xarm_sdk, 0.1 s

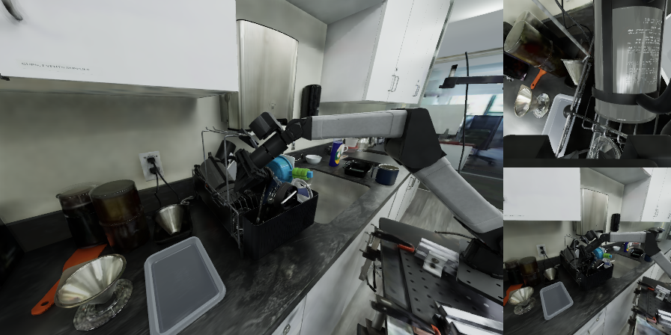R 490 386 177, 51 57 -65, 25 -82 -51, 25. Camera 126 618 410, 74 -57 -35, -61 -79 -1
arm.set_servo_cartesian([489.5, 385.7, 176.6, -141.5, -34.2, -6.9])
arm.set_gripper_position(282)

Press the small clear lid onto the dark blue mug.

arm.set_servo_cartesian([485.9, 388.1, 142.3, -150.8, -38.4, 4.6])
arm.set_gripper_position(279)
